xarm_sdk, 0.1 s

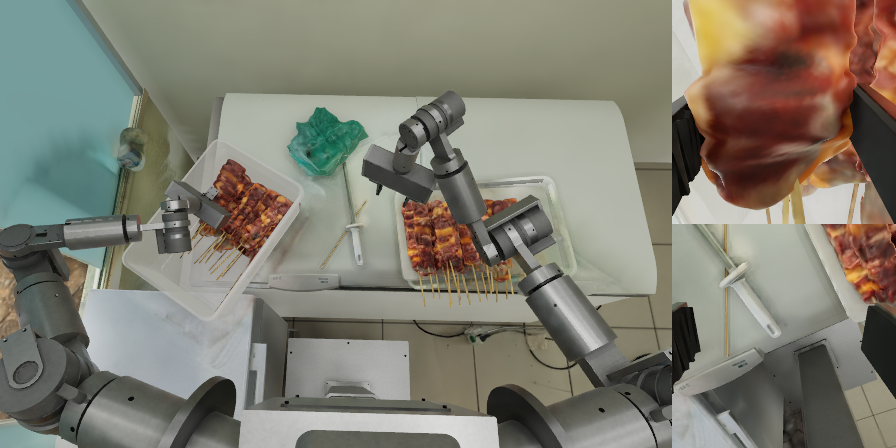R 489 -87 317, 0 0 -100, -44 -90 0, 66. L 535 423 119, 37 -1 -93, -51 -84 -20, 51. Camera 72 42 1310, 32 1 -95, 2 -100 0
right.set_servo_cartesian([489.4, -87.2, 317.1, -179.9, 0.1, -26.1])
right.set_gripper_position(582)
left.set_servo_cartesian([534.9, 423.1, 118.8, -168.1, -18.6, -35.5])
left.set_gripper_position(454)

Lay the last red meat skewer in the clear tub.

right.set_servo_cartesian([489.4, -87.3, 317.2, -179.8, 0.1, -26.1])
right.set_gripper_position(578)
left.set_servo_cartesian([534.0, 425.3, 116.6, -167.9, -18.2, -35.3])
left.set_gripper_position(390)
